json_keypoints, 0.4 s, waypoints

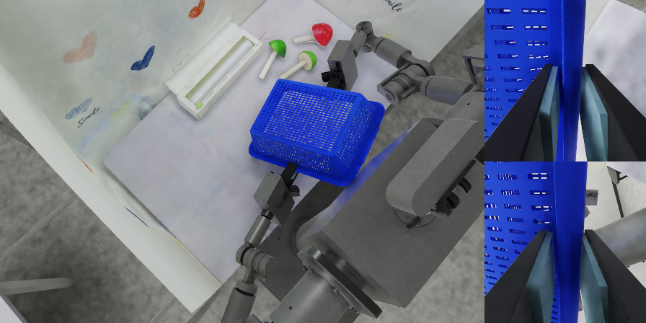R 298 -273 187, -27 96 8, -46 -6 -89, 13. L 223 -22 183, 24 -96 -12, -48 -1 -88, 11. Camera 142 271 1234, 18 -19 -96, -72 -69 0
{"right": {"points": [330.1, -387.9, 177.9, 305.2, -271.8, 201.9, 289.9, -273.8, 172.4]}, "left": {"points": [194.0, 93.7, 198.0, 215.0, -22.1, 169.6, 230.1, -21.8, 197.2]}}

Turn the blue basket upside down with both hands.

{"right": {"points": [344.0, -383.5, 169.5, 304.4, -269.3, 165.1, 301.2, -275.5, 135.8]}, "left": {"points": [192.3, 88.9, 182.8, 217.7, -18.2, 132.8, 224.9, -25.1, 159.3]}}
